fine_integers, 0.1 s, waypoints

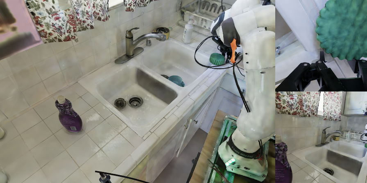R 214 -602 19, -11 -4 -99, 74 -67 -5, 45. Camera 206 568 761, 36 -58 -73, -85 -52 0
21422,-60154,1891,-28552,-12793,1757,4511

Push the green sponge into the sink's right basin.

23059,-58943,1931,-28763,-12600,1885,4439
